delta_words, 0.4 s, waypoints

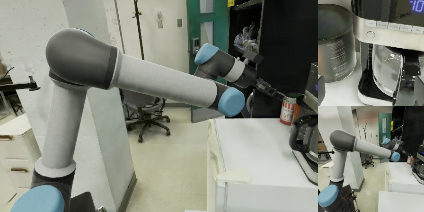R 381 257 637, 85 53 -4, -5 0 -100, 85. Camera 529, -4 39 92, 100 10 0

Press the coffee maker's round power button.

R right 21 down 10 away 3 tipright 4 close 41
